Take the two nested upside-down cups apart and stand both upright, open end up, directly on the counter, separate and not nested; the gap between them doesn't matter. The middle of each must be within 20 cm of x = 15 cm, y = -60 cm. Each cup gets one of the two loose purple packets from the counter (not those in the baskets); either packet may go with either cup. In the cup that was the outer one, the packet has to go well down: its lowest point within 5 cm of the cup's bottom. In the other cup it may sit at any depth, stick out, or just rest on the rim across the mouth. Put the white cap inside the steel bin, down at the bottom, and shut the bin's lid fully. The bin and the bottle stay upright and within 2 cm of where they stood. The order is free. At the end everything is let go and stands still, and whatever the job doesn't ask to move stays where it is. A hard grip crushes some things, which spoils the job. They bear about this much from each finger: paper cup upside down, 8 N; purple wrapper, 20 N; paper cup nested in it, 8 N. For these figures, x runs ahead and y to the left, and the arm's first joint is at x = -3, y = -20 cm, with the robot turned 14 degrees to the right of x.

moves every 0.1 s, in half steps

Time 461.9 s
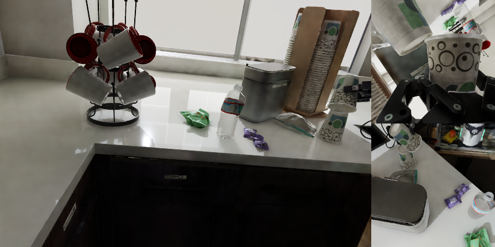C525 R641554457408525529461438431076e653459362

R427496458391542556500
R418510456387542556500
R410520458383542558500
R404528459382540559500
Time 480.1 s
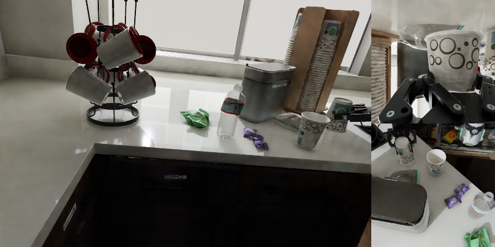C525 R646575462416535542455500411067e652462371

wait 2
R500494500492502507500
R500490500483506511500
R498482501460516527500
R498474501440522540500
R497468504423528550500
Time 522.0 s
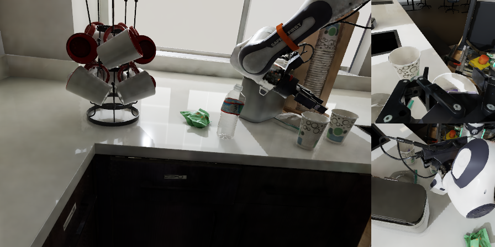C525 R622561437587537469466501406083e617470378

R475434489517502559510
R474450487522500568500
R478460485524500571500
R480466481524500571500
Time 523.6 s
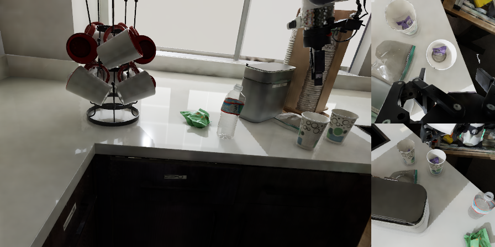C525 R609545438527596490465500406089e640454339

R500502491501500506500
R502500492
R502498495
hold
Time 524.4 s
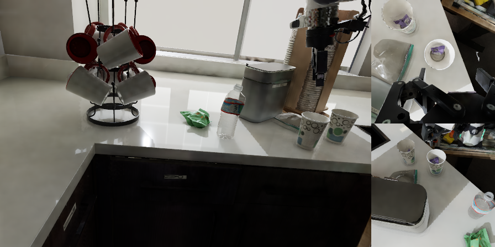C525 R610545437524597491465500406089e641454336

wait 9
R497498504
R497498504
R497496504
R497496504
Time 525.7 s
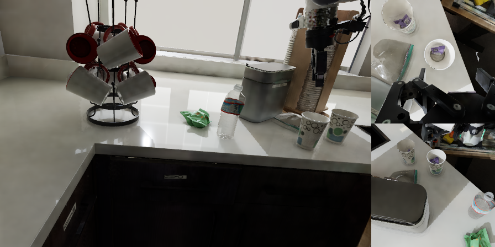C525 R610546437525597491465500406089e641454336

hold
hold
hold
hold
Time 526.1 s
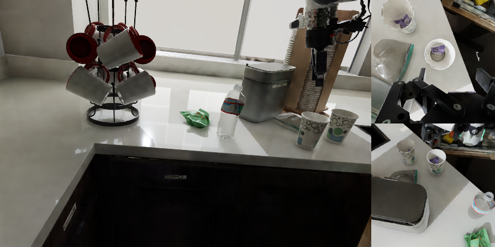C525 R609546437525597491465500406089e641454337

done
